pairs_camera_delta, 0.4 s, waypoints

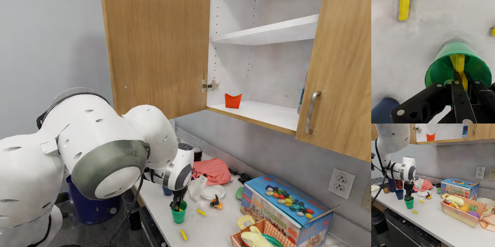R -38 397 842, -10 90 43, -40 36 -84, 8. Camera 700, 0 -95 -30

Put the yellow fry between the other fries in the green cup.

position x=+1 y=+9 z=+8 rotation rx=-0.4 ry=+0.5 rz=-0.3 grip=-8
